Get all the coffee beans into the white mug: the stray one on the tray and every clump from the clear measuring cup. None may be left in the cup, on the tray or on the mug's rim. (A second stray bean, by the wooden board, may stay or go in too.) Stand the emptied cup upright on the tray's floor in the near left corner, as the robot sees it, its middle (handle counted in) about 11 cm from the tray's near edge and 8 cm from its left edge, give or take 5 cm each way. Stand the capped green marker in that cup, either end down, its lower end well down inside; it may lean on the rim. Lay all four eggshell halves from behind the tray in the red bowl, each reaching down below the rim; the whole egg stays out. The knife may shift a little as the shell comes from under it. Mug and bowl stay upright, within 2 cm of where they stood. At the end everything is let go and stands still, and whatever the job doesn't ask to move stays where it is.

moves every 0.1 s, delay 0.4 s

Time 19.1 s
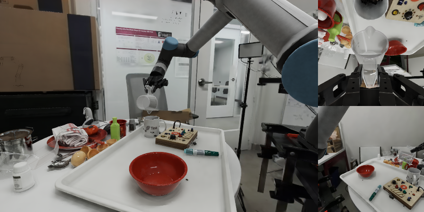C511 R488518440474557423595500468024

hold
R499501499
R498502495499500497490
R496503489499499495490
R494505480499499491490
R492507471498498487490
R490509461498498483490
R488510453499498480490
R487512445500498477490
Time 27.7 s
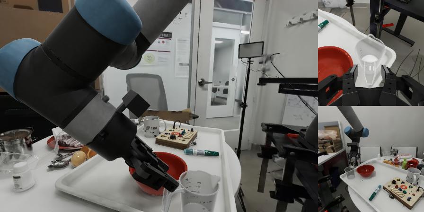C511 R504550321569570520528499404042

R497495499
R498497499
R499498500
hold
hold
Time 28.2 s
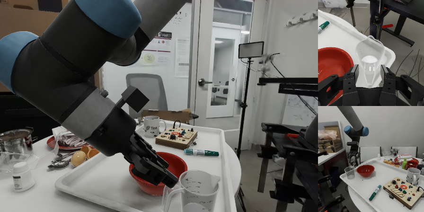C511 R503548321569570520528500404042

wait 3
R501502502499501501500
R502503508498502503500
R505504518495504507500
R508505529492505512500
R512506539489507517500
R517506547487507522500
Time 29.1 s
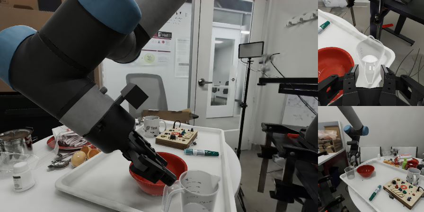C511 R503548321568571519528500404042

R521506553487508526500
R526504556488507529500
R530502557489507532500
R533499555492506533500
R536496551495505533500
